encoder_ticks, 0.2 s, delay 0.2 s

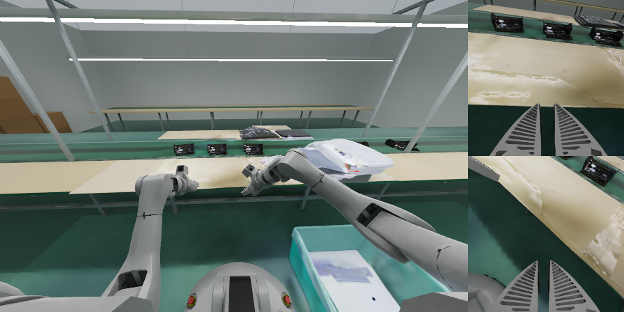R joints -32 -34 -42 -111 32 -76 10, 471 -36 59, 50 34 -79, 74 -64 20, 18. L joints 60 1 -7 -117 -4 77 -4, 519 257 66, 77 -5 -64, 3 -99 12, 24. Base. Camera -122 25 595, 89 0 -46, -1 -100 0
1684,1665,1565,783,2414,1179,2159,18,2731,2056,1964,717,1999,2928,2002,24,0,0,2048

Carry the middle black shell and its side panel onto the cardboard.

1826,1659,1418,849,2420,1237,2242,17,2706,2058,1954,727,1995,2948,1997,23,0,0,2048
